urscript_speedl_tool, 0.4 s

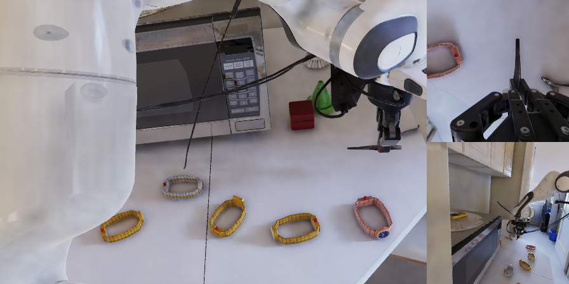R 230 626 641, 0 100 3, 15 -3 99, 10. Camera 691, -10 66 74, 99 15 0

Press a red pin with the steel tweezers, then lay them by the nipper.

speedl(in_tool([-0.008, 0.048, 0.042, 0.01, 0.00, 1.17]), a=5)
rq_move(255)
